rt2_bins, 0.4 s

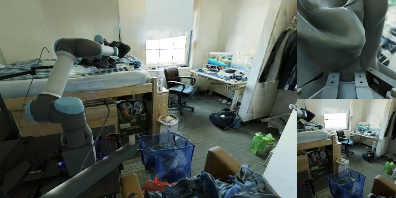R 945 -242 1307, 86 -7 -50, -40 -70 -59, 16. Camera -711 -129 1434, 85 -35 -39, -38 -93 0

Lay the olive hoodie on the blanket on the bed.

0 128 129 127 127 128 128 255
